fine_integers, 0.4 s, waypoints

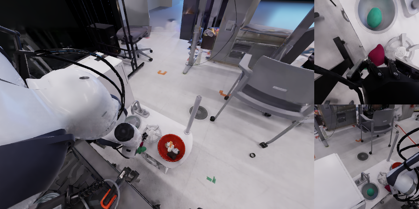R 503 40 24, 16 18 -97, 93 -36 9, 49. Camera 393 -235 719, 48 41 -77, 61 -79 -5
50285,4002,2422,-25185,-17453,-3683,4860

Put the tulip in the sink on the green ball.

51445,7982,5716,-19696,-24069,-2640,904
